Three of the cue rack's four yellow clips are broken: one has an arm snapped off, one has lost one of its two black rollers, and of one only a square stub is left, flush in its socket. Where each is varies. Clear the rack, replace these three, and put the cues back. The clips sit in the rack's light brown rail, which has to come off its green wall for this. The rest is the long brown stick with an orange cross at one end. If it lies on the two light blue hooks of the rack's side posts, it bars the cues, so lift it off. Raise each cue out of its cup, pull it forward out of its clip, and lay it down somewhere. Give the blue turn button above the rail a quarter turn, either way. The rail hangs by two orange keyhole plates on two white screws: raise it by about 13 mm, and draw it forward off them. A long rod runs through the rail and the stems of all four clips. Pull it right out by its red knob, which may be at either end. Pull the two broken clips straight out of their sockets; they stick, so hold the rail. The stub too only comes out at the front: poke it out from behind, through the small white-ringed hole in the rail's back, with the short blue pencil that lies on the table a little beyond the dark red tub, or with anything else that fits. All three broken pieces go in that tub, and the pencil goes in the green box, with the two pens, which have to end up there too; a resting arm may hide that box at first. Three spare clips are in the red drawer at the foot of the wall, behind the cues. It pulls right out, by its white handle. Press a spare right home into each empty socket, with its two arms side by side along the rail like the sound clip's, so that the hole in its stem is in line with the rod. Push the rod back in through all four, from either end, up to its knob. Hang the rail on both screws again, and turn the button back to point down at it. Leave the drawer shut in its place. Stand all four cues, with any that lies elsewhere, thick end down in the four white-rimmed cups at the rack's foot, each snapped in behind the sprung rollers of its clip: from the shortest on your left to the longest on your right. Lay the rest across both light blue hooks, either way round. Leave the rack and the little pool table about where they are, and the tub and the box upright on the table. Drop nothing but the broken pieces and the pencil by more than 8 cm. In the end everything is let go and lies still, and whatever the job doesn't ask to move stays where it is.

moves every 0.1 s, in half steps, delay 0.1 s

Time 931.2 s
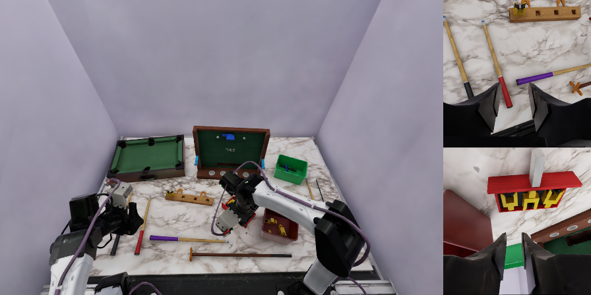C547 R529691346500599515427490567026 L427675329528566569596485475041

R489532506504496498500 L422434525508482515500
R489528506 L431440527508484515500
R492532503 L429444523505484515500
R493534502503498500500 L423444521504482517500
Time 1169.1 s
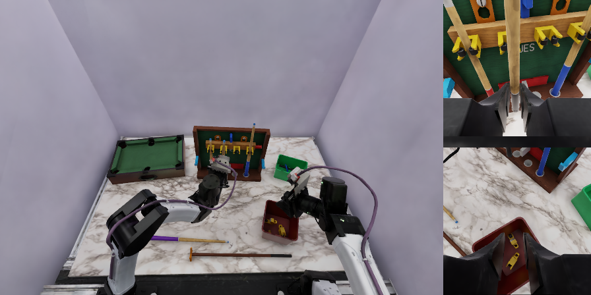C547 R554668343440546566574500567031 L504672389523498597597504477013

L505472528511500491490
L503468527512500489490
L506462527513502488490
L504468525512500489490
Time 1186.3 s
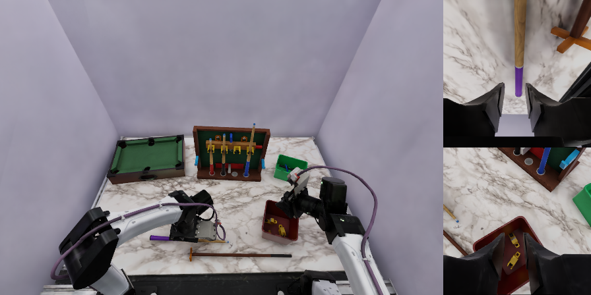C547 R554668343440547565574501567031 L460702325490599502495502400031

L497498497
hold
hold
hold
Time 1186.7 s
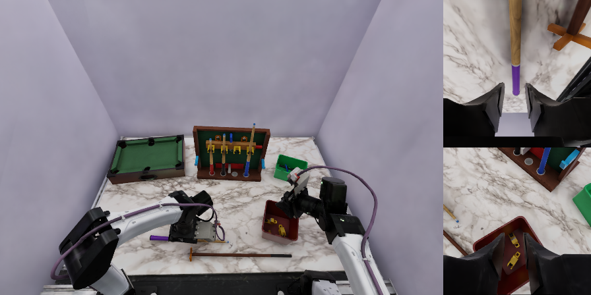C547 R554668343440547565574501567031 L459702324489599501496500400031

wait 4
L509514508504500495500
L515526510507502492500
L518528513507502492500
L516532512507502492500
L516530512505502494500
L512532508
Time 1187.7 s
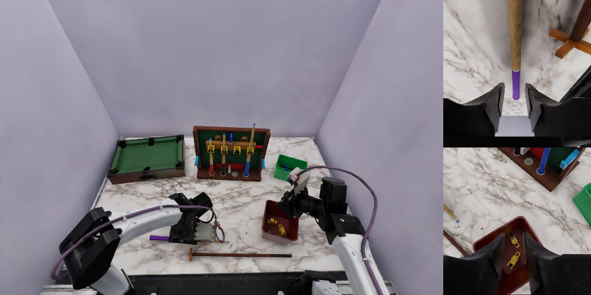C547 R554668343440547565574501567031 L459704324490599502496502400031

L507530504501500498500
L504526501500500500500
L503524500499500502500
L500522497497502503500
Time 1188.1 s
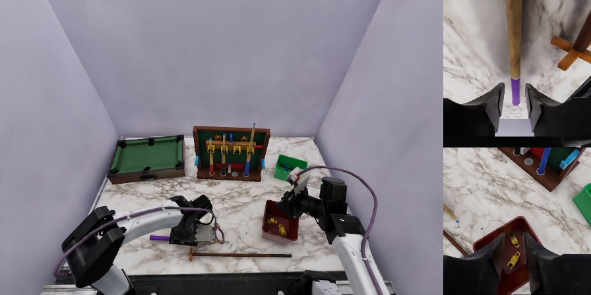C547 R554668343440547565574501567031 L459708323490599502496502400031

L501520498
L501516498
L504512501
L506510502
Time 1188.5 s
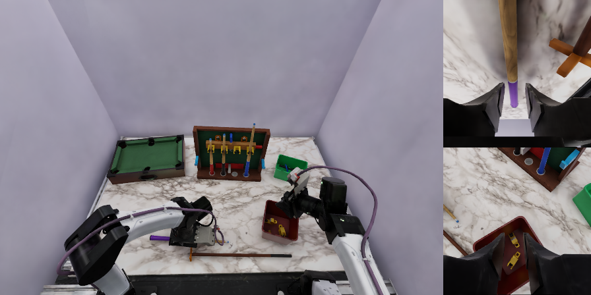C547 R554668343440547565574501567031 L458709323488599501496500400031

L507508504
L506508502
L505508504
L503506503
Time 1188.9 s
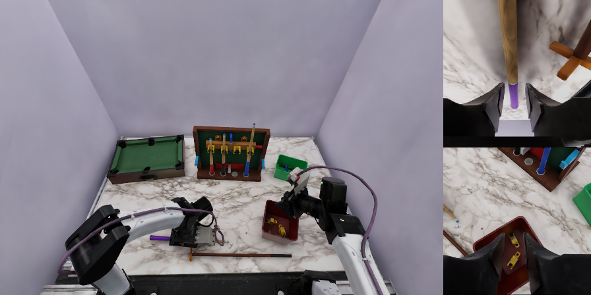C547 R554668343440547565574501567031 L459710323489599501495500400031

hold
hold
hold
hold
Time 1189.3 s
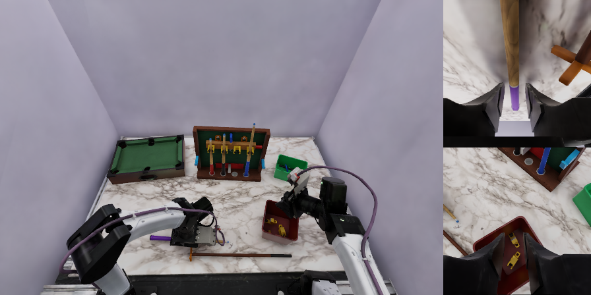C547 R554668343440547565574501567031 L459710323489599501495501400031

L498500499500500500468
L498500499500500500468
L498498499500500500479
L498498499500500500486
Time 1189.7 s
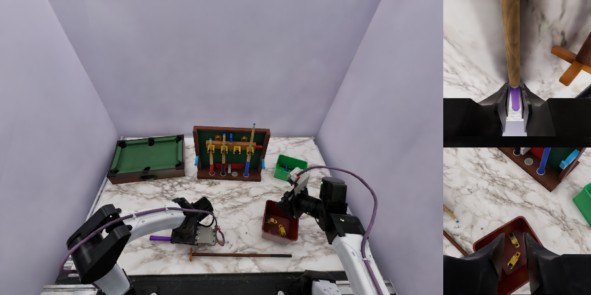C547 R554668343440547565574501567031 L459711323489599501495501400014

L498498499500500500486
L500498500500500500486
L479466482492500509490
L459432462483500517490
L476420476492496506490
L506416500506492490490
L539434529521488470490
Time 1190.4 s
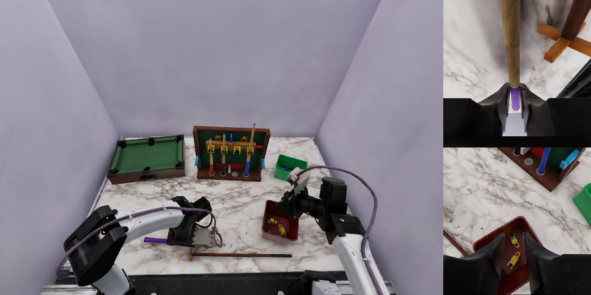C547 R554668343440547565574501567031 L456706320484599497495496400014

L555454543527486463490
L563464547530482457490
L571464552532478451490
L576458556533476447490
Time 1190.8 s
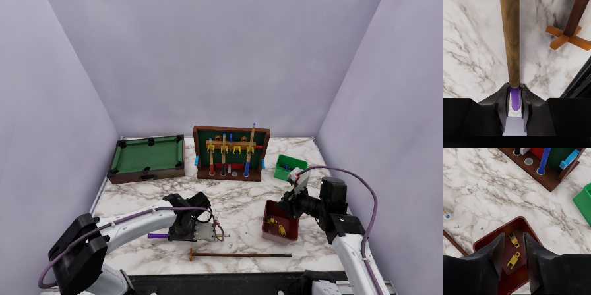C547 R554668343440547565574501567031 L461700324497600507500507400014

L576454556533474447490
L576454559532472448490
L578452563531472450490
L584448568532472448490
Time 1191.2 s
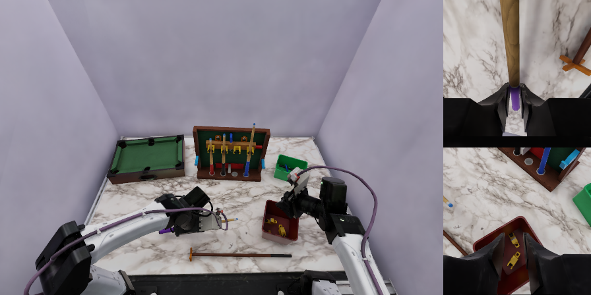C547 R554668343440547565574501567031 L470696330515596522512521403014

L587444574535474448490
L571448562528480458490
L572442566530480457490
L575438569531480455490
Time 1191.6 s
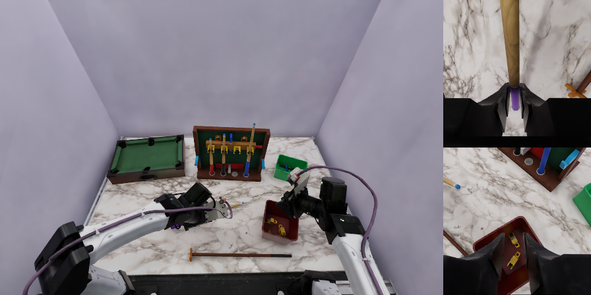C547 R554668343440547565574501567031 L478693337528590534526527407014

L566440564529482461490
L572436569530482460490
L579432574531480458490
L569438566529482464490
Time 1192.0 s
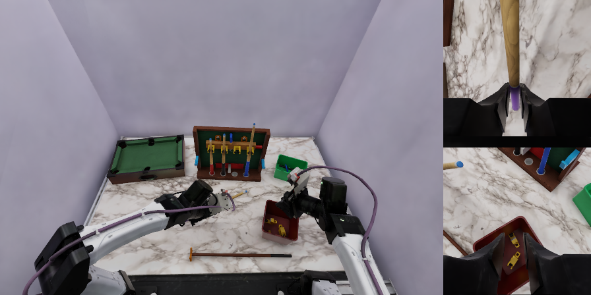C547 R554668343440547565574501567031 L484689343536582544536531412014

L577430576531480458490
L582420583534478455490
L573422575531482458490
L576416580534480455490
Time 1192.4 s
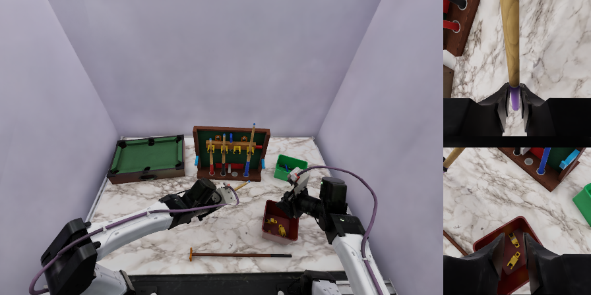C547 R554668343440547565574501567031 L491687349540574554546534418014

L579410583537480452490
L584406592539476449490
L587400595540474445490
L584394595542474443490
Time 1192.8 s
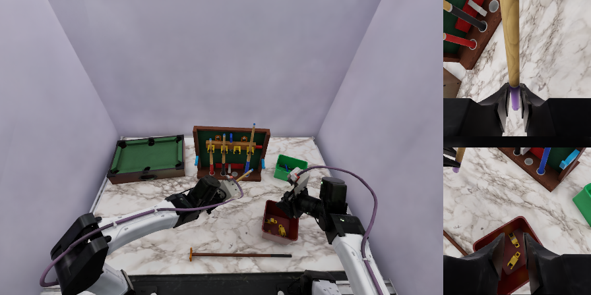C547 R554668343440547565574501567031 L498684356544563564556536426014

L580390594544472440490
L574388592544472440490
L567388588543472439490
L559388584543472439490
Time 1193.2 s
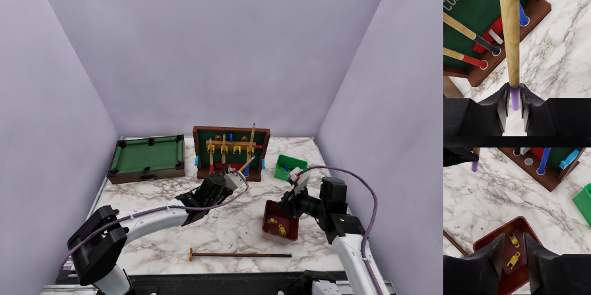C547 R554668343440547565574501567031 L506680366546547576569534437014

L555384580544472438490
L550382579545470436490
L546382575545468433490
L537384570547468432490
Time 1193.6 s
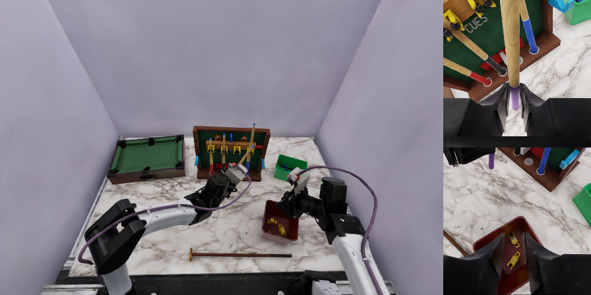C547 R554668343440547565574501567031 L512676375543528586581529450014

L528388565547468432490
L519392557547468432490
L513394552545468430490
L509404545542470433490
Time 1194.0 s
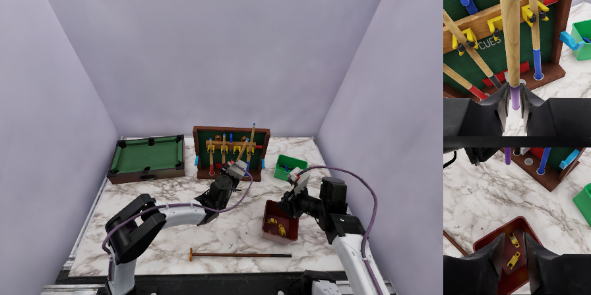C547 R554668343440547565574501567031 L516673382534508594592519465014

L507414538540472439490
L508436534534478450490
L512454529527486460490
L515472529518494473490
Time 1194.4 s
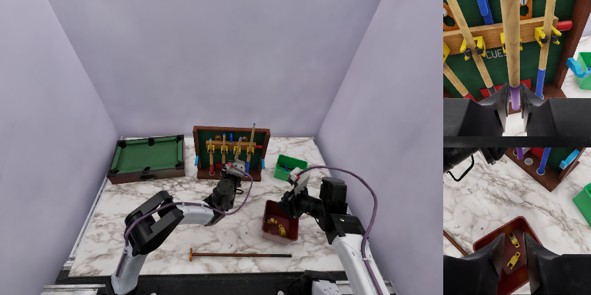C547 R554668343440547565574501567031 L517672387523492597597506478014

L517480526513502482490
L516472522510502485490
L511472523509504487490
L511474523511504488490
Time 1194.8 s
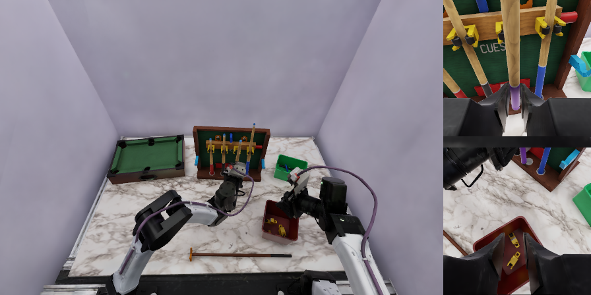C547 R554668343440547565574501567031 L518676389521491597598505479014

L510472525509504487490
L506476527509504487490
L503472530510502485490
L505468528510502485490
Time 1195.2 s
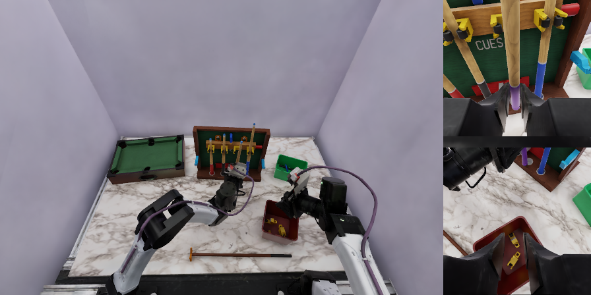C547 R554668343440547565574501567031 L519679390522492597597506478014

L502472528510502485490
L500476527509502487490
L498480527508500488490
L498484527506500490490
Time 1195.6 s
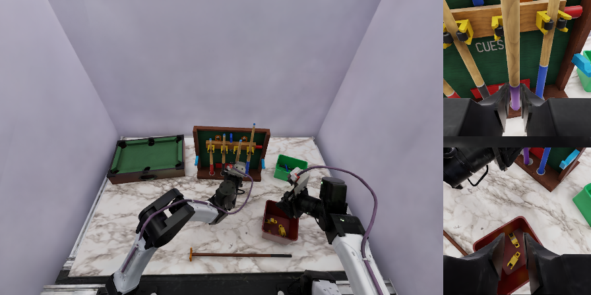C547 R554668343440547565574501567031 L519679392522491597597505478014

L499484523508500491490
L500484521508500491490
L500484518507500492490
L500484518507500492490
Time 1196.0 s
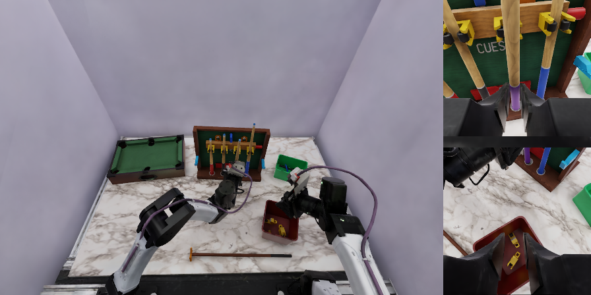C547 R554668343440547565574501567031 L519679393522490597598504478014

L501482517507500492490
L501482517507500492490
L501482514507500492490
L501474508507500492490
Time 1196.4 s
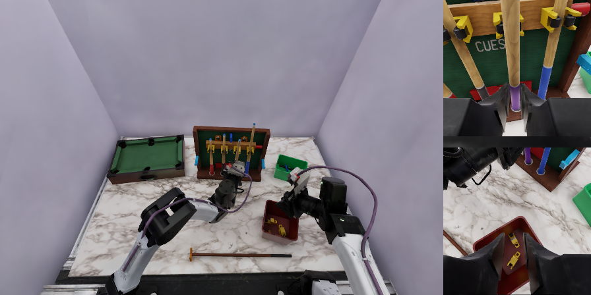C547 R554668343440547565574501567031 L519680394522490597598504478014

L499470504507500492490
L499472504507500492490
L500474503505500494490
L499478502504500493490
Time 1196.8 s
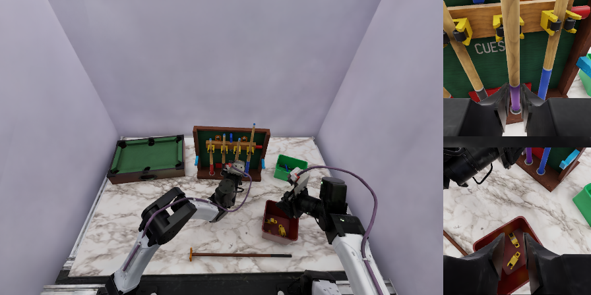C547 R554668343440547565574501567031 L519679395522488597598503478014

L501490498
L502496494
L504498493
L502498494
